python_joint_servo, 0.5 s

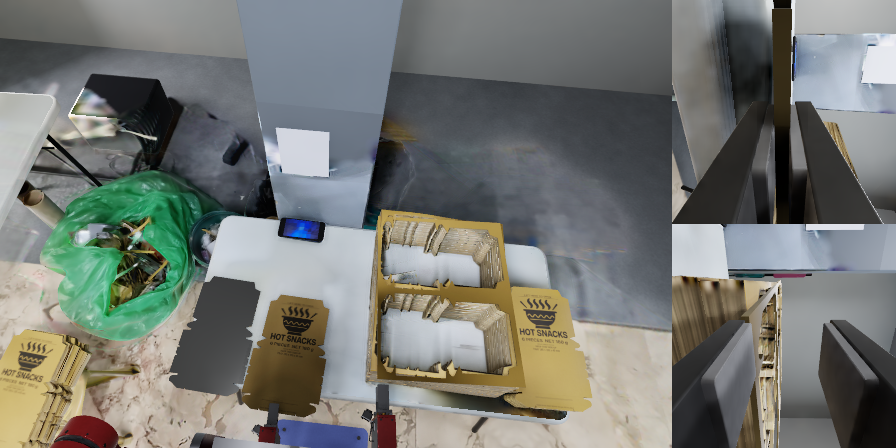R joints 50 -128 83 82 149 -41 -101, 243 -159 231, 100 7 -1, 1 0 100, 30. L joints -57 -112 137 -28 144 91 131, 187 135 51, 99 4 -14, 14 1 99, 5. Camera 77 -28 1398, 49 3 -87, 10 -99 2
right.servo_j([0.876, -2.229, 1.446, 1.434, 2.602, -0.723, -1.771])
right.gripper.move(0.030)
left.servo_j([-0.996, -1.958, 2.391, -0.496, 2.519, 1.591, 2.279])
left.gripper.move(0.005)

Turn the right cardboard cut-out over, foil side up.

left.servo_j([-0.989, -1.950, 2.405, -0.534, 2.522, 1.591, 2.262])
left.gripper.move(0.000)
